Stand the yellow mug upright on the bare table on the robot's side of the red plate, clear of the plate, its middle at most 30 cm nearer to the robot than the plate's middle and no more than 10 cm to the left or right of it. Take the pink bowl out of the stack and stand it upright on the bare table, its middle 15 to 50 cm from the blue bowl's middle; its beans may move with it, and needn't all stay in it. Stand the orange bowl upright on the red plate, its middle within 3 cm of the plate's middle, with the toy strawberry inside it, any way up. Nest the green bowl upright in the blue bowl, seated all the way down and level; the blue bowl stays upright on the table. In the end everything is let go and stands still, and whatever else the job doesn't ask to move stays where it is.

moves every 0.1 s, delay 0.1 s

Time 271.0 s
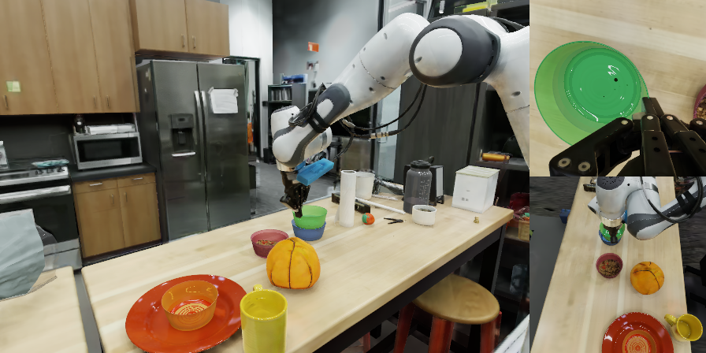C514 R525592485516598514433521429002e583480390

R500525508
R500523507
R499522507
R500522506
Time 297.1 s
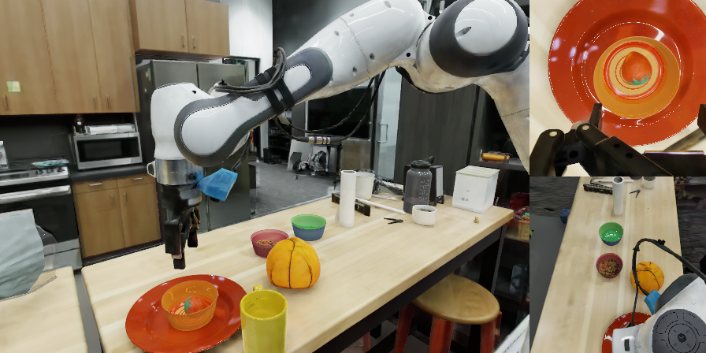C514 R458579395501600500495500400087e572481376

hold
hold
hold
hold
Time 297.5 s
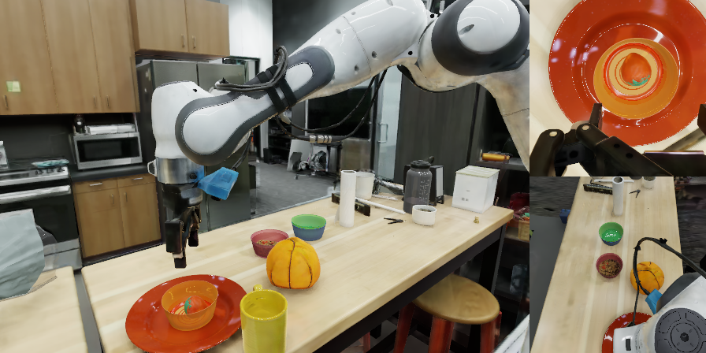C514 R458579394501600500495500400087e573481376

hold
hold
hold
hold
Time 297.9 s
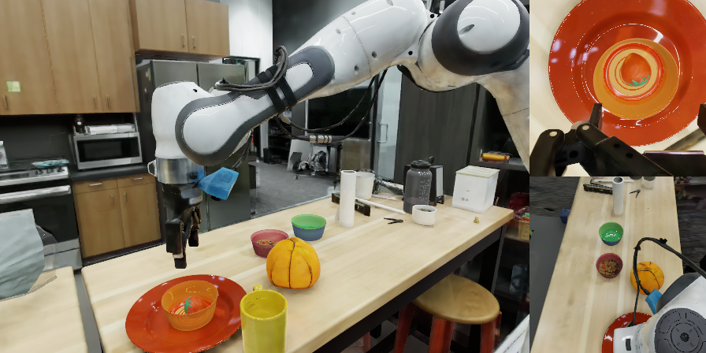C514 R458579394501600500495500400087e573481376

hold
hold
hold
hold
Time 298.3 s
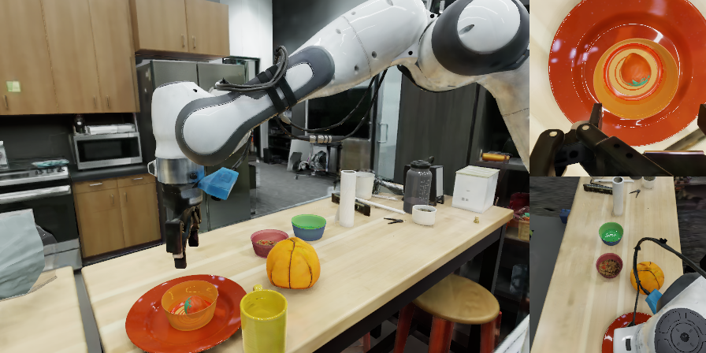C514 R458579394501600500495500400087e573481376

hold
hold
hold
hold
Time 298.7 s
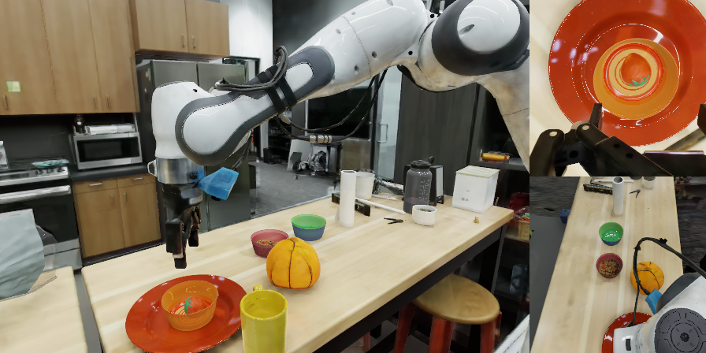C514 R458579394501600500495500400087e573481376

done
